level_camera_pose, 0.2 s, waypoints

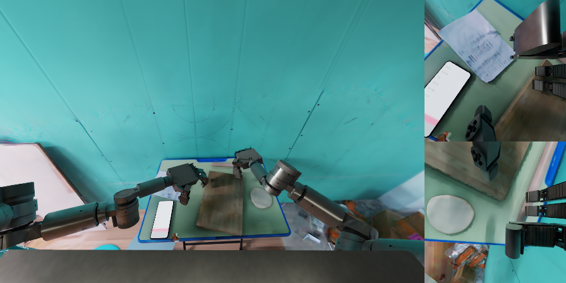R 165 632 487, 0 99 -12, -35 -11 -93, 74, tips -61 -51 146, -81 -136 145, -56 -154 142, -5 -90 64. L -102 631 364, -11 97 -20, 43 22 87, 109, tips -61 56 144, -85 177 130, -65 206 125, -11 105 33. Base. Camera 704, 0 66 75, 100 0 0
R541658372500599488465489407074t500500500i500500500m500500500r500500500 L475658341489597480543522587109t500500500i500500500m500500500r500500500 B500500500

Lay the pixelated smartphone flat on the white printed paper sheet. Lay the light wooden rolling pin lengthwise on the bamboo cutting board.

R534661389495599510475508404048t500487493i510517493m510518493 L451662324494600495586508550106t500502499i502497500m502497501r500500499
